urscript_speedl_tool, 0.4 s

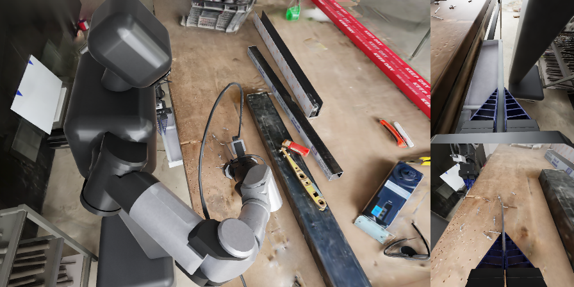R 66 825 570, -28 56 78, 94 -1 34, 4. L -242 940 801, 24 60 -76, -95 0 -30, 14. Camera 871, 0 79 62, 100 0 0

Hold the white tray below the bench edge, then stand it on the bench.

speedl(in_tool([0.001, -0.057, 0.001, 0.00, 0.00, 0.00]), a=5) # right
rq_move(253) # right
speedl(in_tool([0.000, 0.000, 0.000, 0.00, 0.00, 0.00]), a=5) # left
rq_move(255) # left
